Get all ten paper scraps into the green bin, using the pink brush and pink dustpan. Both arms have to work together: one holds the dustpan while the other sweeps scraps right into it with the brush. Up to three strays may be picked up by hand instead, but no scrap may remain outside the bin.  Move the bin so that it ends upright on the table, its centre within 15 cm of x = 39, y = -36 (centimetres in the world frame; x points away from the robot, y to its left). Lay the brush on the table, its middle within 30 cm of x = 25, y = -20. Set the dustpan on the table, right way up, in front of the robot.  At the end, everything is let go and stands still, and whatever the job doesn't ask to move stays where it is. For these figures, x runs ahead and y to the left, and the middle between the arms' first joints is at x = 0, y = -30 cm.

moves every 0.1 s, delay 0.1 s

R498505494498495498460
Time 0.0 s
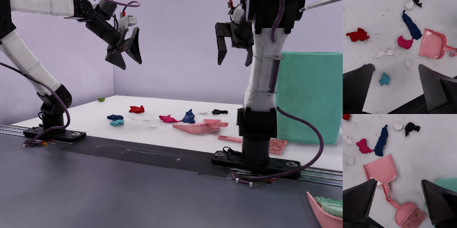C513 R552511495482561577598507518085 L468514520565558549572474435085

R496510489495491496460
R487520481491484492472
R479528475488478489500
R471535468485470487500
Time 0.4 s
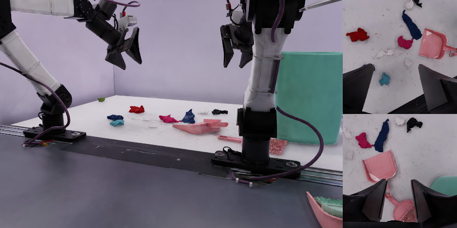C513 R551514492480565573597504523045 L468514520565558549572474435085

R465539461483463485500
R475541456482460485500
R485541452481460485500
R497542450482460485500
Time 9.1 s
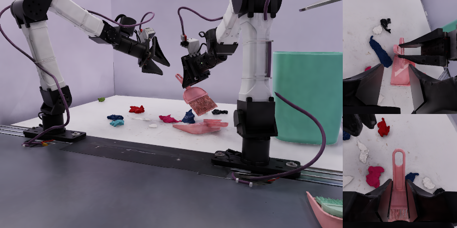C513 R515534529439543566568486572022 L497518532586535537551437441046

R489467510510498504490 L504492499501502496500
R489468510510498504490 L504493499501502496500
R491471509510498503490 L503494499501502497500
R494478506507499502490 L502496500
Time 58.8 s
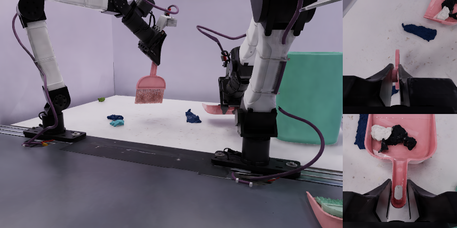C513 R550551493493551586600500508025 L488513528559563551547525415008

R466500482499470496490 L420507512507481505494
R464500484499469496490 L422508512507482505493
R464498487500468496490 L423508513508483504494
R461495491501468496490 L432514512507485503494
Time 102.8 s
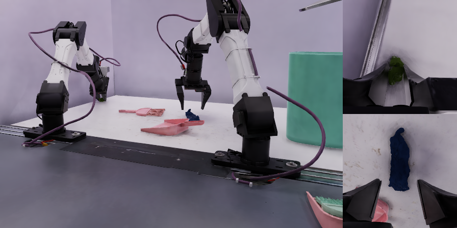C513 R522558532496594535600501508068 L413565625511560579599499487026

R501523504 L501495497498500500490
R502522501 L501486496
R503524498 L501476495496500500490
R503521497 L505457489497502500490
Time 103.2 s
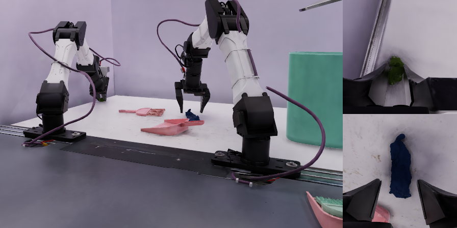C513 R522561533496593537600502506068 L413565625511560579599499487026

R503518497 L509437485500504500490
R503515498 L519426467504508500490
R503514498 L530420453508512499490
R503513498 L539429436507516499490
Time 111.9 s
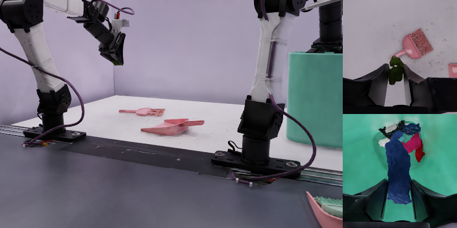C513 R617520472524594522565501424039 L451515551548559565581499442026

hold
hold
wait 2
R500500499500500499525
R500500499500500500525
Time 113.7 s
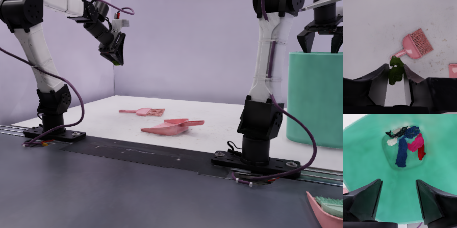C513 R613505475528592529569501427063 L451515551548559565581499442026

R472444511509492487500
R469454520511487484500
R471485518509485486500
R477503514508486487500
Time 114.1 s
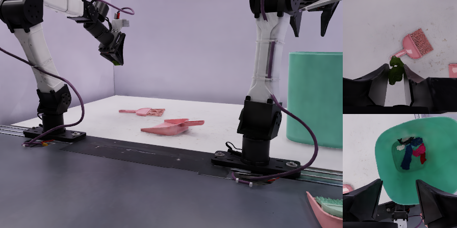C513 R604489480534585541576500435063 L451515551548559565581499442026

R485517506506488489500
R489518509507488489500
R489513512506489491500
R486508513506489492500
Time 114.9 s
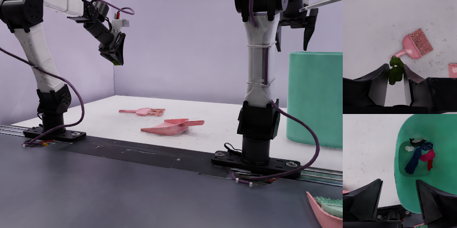C513 R594500480533580550587495450063 L451515551548559565581499442026

R499494505503498497500
R498494505503498497500
R498495504503498497500
R499496502
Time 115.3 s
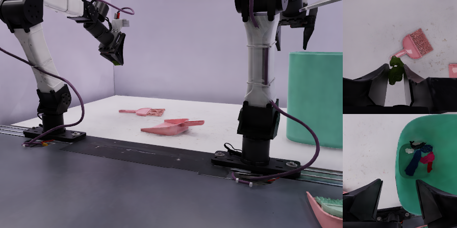C513 R594499481534579552587495451063 L451515551548559565581499442026

R500498500
hold
hold
hold
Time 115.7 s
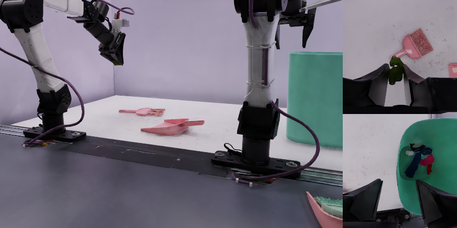C513 R594498482534577554587495452063 L451515551548559565581499442026

hold
R502503502500501500492
R504505505500501500492
R506510508501500499494
R508515511
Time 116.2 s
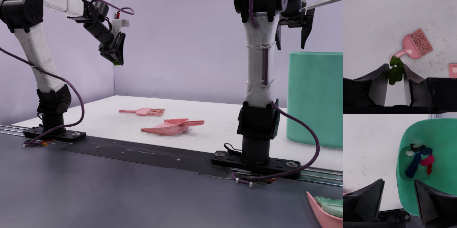C513 R594499482534577554588495452056 L451515551548559565581499442026

R508523511
R509526511
R507523508501500499500
R505518505501501499500
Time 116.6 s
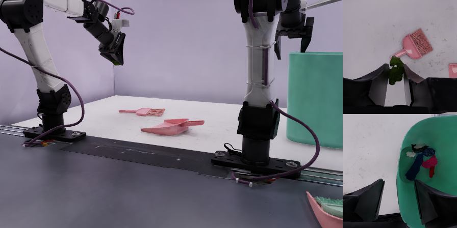C513 R595508484534578552588494452056 L451515551548559565581499442026

R503509503
R502505501502501499500
hold
R501497500
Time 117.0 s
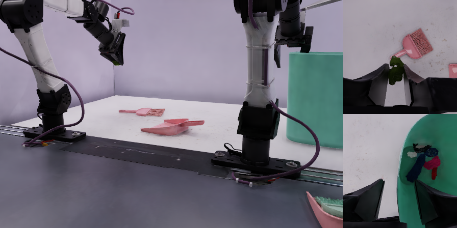C513 R596513485533579552588494452056 L451515551548559565581499442026

R501497500
R501498499
R501498499
R501498499
R501498499
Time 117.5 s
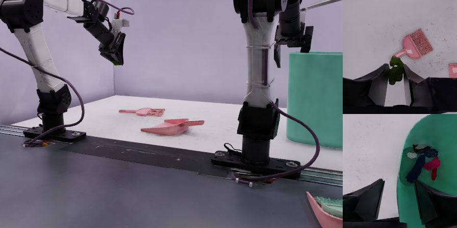C513 R596512485534578553588494452056 L451515551548559565581499442026

hold
hold
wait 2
R501500499500501500460
R501500499500500500460
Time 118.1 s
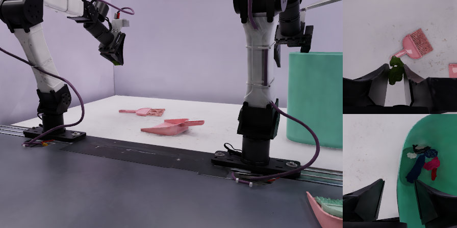C513 R596512485534578553588494452050 L451515551548559565581499442026

R501500499500500500460
R500500500500500500482
R499500500500500500489
hold
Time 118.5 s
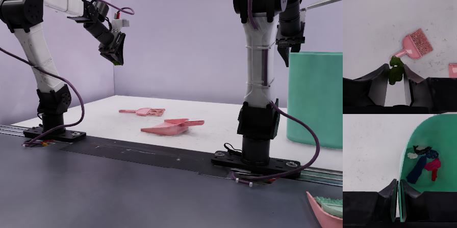C513 R596512485534578553588495452003 L451515551548559565581499442026

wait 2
R499498498499500501497
R499495497
R498486496498500501497
R496477495497501502497
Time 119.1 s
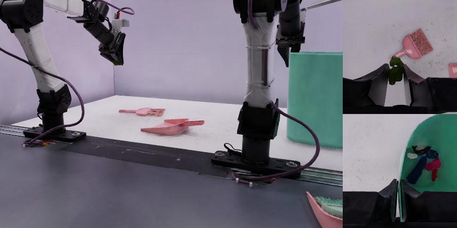C513 R596512485534578553588495452003 L451515551548559565581499442026

R485470506499499501497
R478465520502498498497
R463473531503495497497
R453481537503493497497
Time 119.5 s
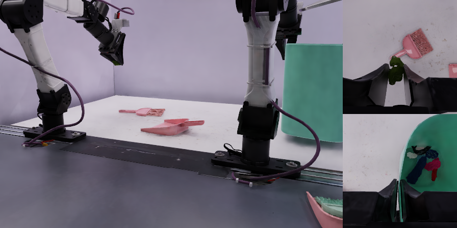C513 R590506486531580552588496453003 L451515551548559565581499442026

R450489536502493497497
R452492535501494497497
R454491535501495496497
R455488536502495495497
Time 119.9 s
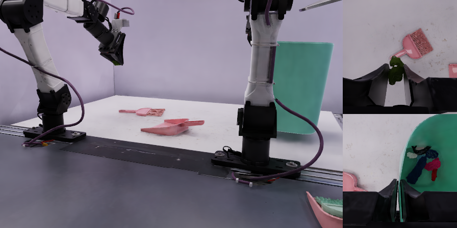C513 R571505496522580555594497466003 L451515551548559565581499442026

R454488536503495495497
R454488536503495495497
R454489535503495495497
R454490535503495495497
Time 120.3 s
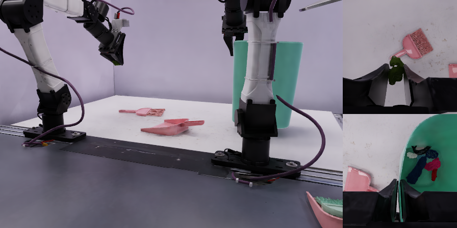C513 R555504505517580557597497475003 L451515551548559565581499442026

R454491534502494496497
R454492533502494496497
R454491534503494496497
R453492535503493495497
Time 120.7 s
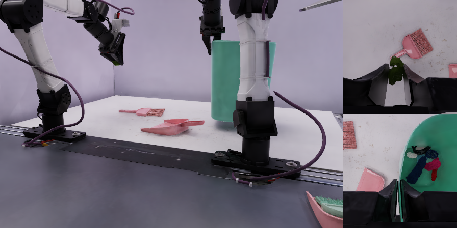C513 R538504515511580559599497485003 L451515551548559565581499442026

R463499530505495496497
R473505526506497496497
R490514514504500496497
R500518508504501496497
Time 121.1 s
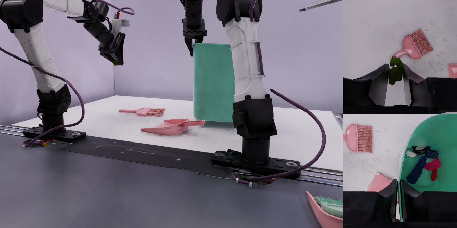C513 R522506524505579561600498494003 L451515551548559565581499442026

R504517506503502495497
R504509504504501496497
R502501501503501498497
R502503500
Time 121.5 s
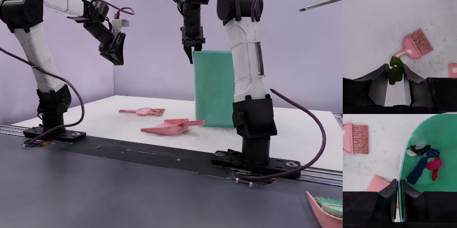C513 R522512525508579561600495493003 L451515551548559565581499442026

R501503499
R501503499
R500503499
R500503499
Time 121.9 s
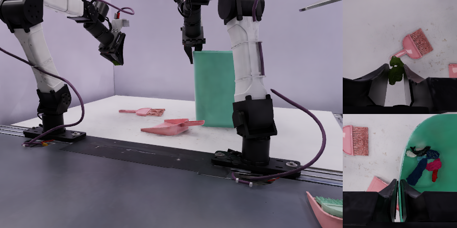C513 R523512526508577563600495493003 L451515551548559565581499442026

R500503499
R500503498
R500503499
R500503499
R500503499
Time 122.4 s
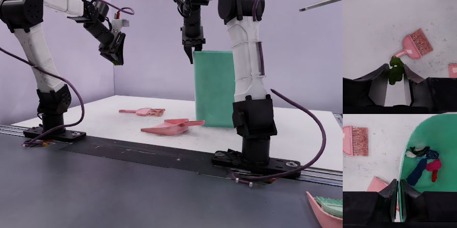C513 R523512526509577563600495492003 L451515551548559565581499442026

R500503499
R500503499
R500503499
R500502499
R500503499498500499540
R500503499498500499540
R501502497498500499540 L499500500
R500501497498499500520 L499501500
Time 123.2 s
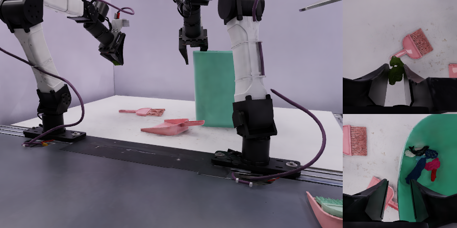C513 R523513525510577562599493492042 L451515551548559565581499442026

R499492493497499500516 L506498498
R499485488497499500508 L512496496500501500490
R498470483497498500500 L529489492500504499490
R496458479498497500500 L541483489501506498490
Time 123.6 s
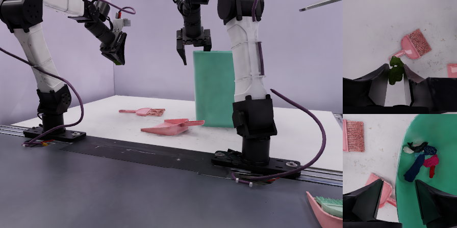C513 R524512523511580560599492492060 L453514550549558564580499440026

R497449479 L556478485501509497490
R499448479500498501500 L564477482501511497490
R526462487500506501500 L568475481501512497490
R551478493501513501500 L569475481500512498490
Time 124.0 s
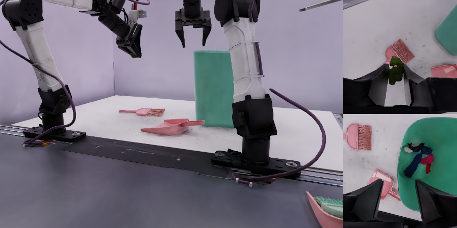C513 R522497520509578562600493495060 L470507546559555559571499430026

R575493495499520500500 L567474480500512498490
R590497497499524501500 L567474480500512498490
R591491493501525501500 L566476479501512498490
R587485490503524501500 L566478478501512498490
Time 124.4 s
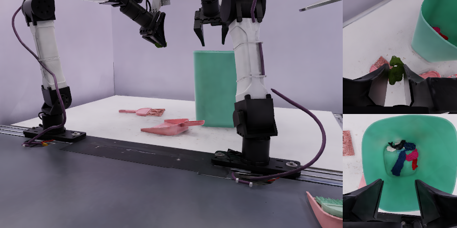C513 R543496520521580556597491476060 L498496539573550547554499416026

R583480490505522501500 L567485477501512499490
R583476492508521501500 L568491477501511499490
R574476486511517500500 L567502477500510499490
R565484480511512499500 L566511478500509500490
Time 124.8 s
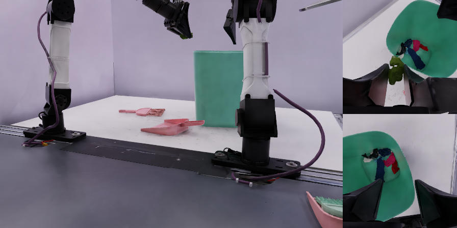C513 R571493518535579550587492452060 L522489532582545535540499408026

R544494470510505499500 L564519480500507501490
R529490466514500498500 L565520482500506501490
R517487464517495498500 L563521486500505501490
R513489464519493497500 L561521489500504501490
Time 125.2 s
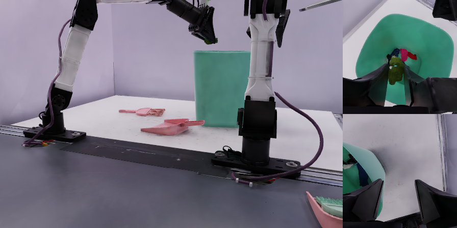C513 R586498506542579545581491442060 L544494525585546525529500404026

R512497462519492497500 L543530497499500504490
R512505460517491497500 L528538502499497507490
R511508460516491497500 L507546508497493510490
R510508462515491497500 L497546512497490510490
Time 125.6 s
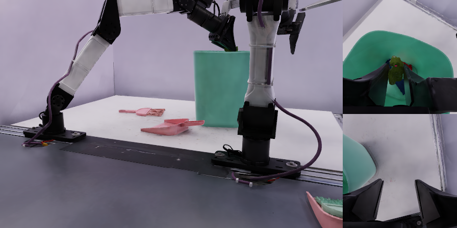C513 R590504487541574553582495442060 L559503523585547522525500403026

R509503472513493497500 L492543512497490510490
R508498482511494497500 L490546510497491510490
R505492498509494497500 L492538508497493508490
R503491506508495498500 L494533506498495507490
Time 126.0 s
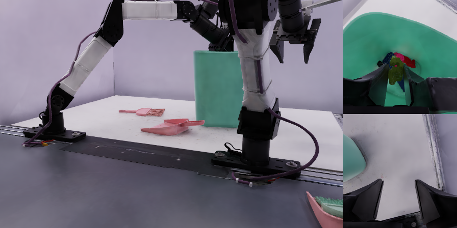C513 R594509474543570557581498441060 L558514524579556525530500405026

R500490510507495498500 L497520506499496504490
R501490509507496499500 L498515505499497502490
R501489508506496499500 L498515505499497502490
R501489508506496499500 L499515504499497502490
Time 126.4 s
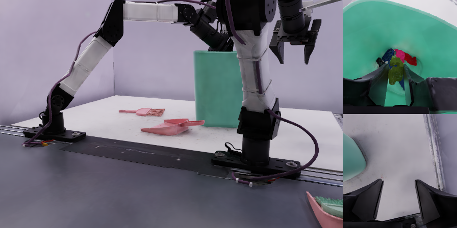C513 R594509474542570558582498443060 L557517524578558525531500405026

R501490507505497498500 L499512503499497502490
R500491505504498498500 L499511504499497501490
R500493503503499499500 L499510504500497501490
R500495501 L499509503
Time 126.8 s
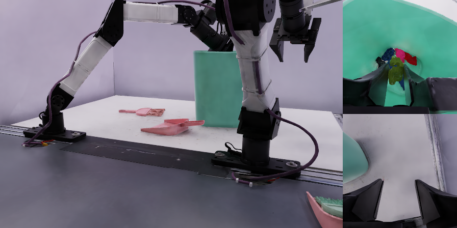C513 R594507476541567562584500445060 L557519525577559526532500405026

R500497500 L500503502
R501498500 L501497502
R501498500 L501498501
R501498500
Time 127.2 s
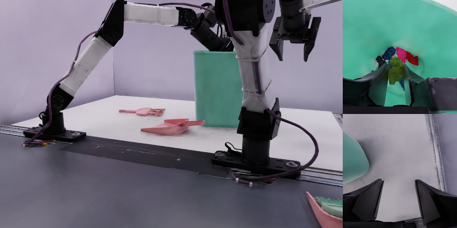C513 R594507476540566563584501446060 L557521525576559527534500406026

R501498500
hold
hold
R500502499
